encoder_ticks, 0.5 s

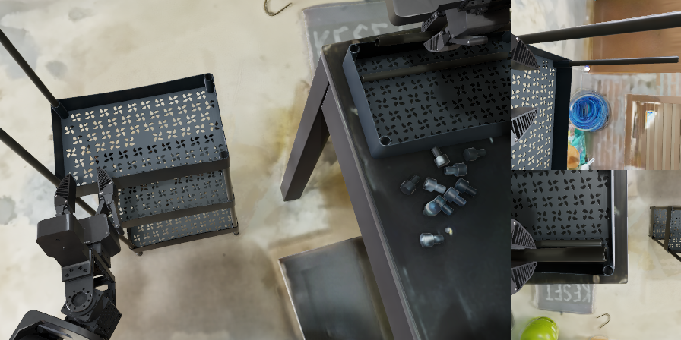R joints -79 -61 78 -103 10 37 77, 547 -316 874, 27 0 -96, 96 8 27, 13. L joints 21 26 -17 -115 24 7 33, 446 242 712, 95 13 -29, 14 -99 1, 42. Camera 147 -4 1467, 35 -4 -94, -12 -99 0
1146,1358,2931,872,2159,2469,2922,13,2282,2346,1855,742,2322,2124,2425,42

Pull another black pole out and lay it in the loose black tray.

1207,1368,2944,889,2232,2487,2940,0,2357,2385,1917,834,2321,1933,2336,42
